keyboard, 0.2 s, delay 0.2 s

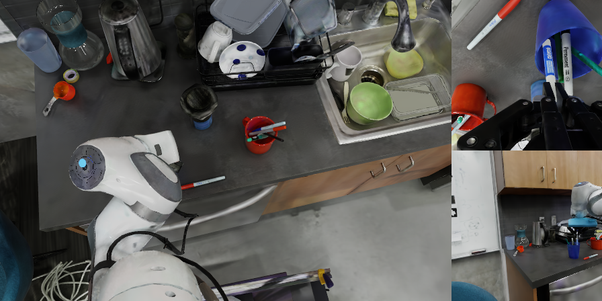R -136 787 302, 22 89 40, -86 -2 51, 9. Camera 932, 1 93 36, 100 -1 0

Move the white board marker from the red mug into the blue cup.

> x9
